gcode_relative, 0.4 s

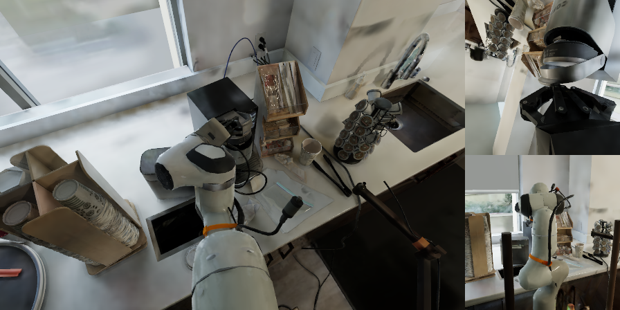R 659 -318 398, 49 -81 -32, 77 58 -26, 0. Camera 197 -61 958, 51 -27 -82, -47 -89 0

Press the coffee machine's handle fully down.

G91 G1 X-22.6 Y-5.0 Z-24.1 A4.2 B-6.9 C-2.7 S0.4
